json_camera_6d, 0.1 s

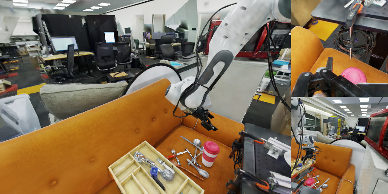R 398 154 674, 81 56 16, -25 58 -77, 87. Camera 903, -3 -87 -49
{"arm": {"position": [0.398, 0.154, 0.674], "rotation": [0.522, -0.590, -0.616, -0.252, 0.583, -0.773], "gripper": 0.087}}

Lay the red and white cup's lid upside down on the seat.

{"arm": {"position": [0.383, 0.183, 0.696], "rotation": [0.467, -0.661, -0.588, -0.180, 0.580, -0.795], "gripper": 0.087}}
